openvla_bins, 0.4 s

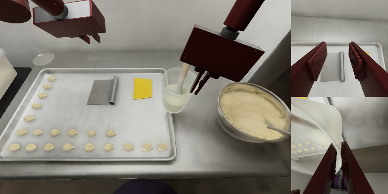R 152 -24 422, -24 73 64, 92 38 -8, 6. L -192 -211 504, 12 1 99, 99 -5 -12, 32. Base. Head 0 54. Camera 534, 0 -58 -82

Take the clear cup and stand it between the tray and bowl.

166 179 94 128 128 128 5 52 110 178 109 112 113 88 128 128 128 128 128
